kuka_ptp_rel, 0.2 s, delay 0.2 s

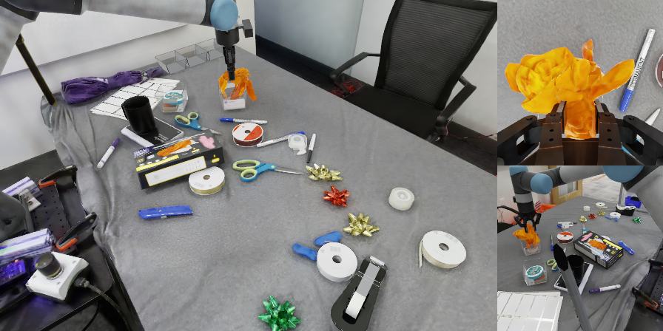R joints -180 -44 63 -110 -90 29, 777 137 136, 1 0 -100, -49 -87 0, 28. Camera 269 -722 614, 40 62 -68, 81 -58 -5

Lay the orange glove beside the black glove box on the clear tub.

PTP_REL {A1 0.02, A2 0.13, A3 -0.08, A4 -0.06, A5 0.00, A6 0.02}
GRIP(17.7)
